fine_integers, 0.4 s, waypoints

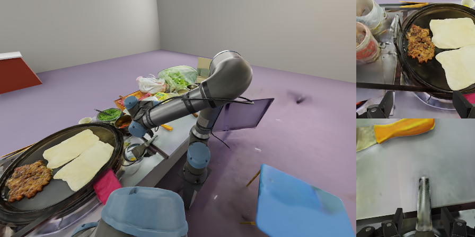R 387 -278 109, -2 -20 -98, -99 11 0, 60. L 377 360 430, 50 -1 -87, -2 -100 -1, 88. Camera -120 0 728, 49 -58 -66, -77 -64 0
38702,-27752,10928,19899,-22197,2011,5961,37696,35989,42996,30363,-382,8044,8759

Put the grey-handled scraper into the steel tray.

37888,-27588,4990,19902,-22227,2037,5981,37696,35988,42998,30363,-382,8044,8760
